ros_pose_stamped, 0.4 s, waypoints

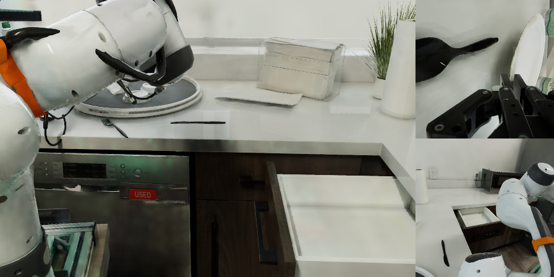R 730 145 277, 45 66 -61, 35 49 80, 7. Camera -494 -238 667, 91 -11 -40, -12 -99 0
pose: {position: {x: 0.7303, y: 0.1452, z: 0.2771}, orientation: {x: 0.269, y: 0.855, z: 0.426, w: 0.127}}
gripper: {position: 0.0070}

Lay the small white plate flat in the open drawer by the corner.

pose: {position: {x: 0.6960, y: 0.0269, z: 0.3408}, orientation: {x: 0.330, y: 0.794, z: 0.483, w: 0.166}}
gripper: {position: 0.0004}
